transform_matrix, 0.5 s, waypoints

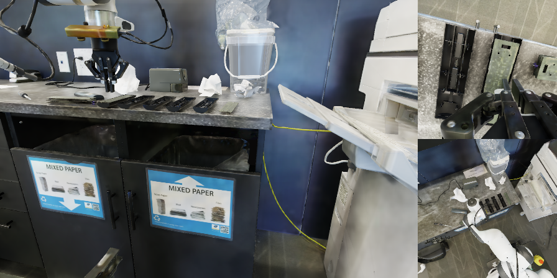R 716 205 51, 1 3 -100, -20 98 3, 12. Camera 26 -262 149, 92 19 -33, 20 -98 1
matrix: -0.979 -0.202 0.009 0.716 -0.202 0.979 0.028 0.205 -0.015 0.025 -1.000 0.051; gripper: 0.012

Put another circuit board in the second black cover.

matrix: -0.634 -0.773 -0.007 0.701 -0.774 0.634 0.000 0.252 0.004 0.005 -1.000 0.063; gripper: 0.054
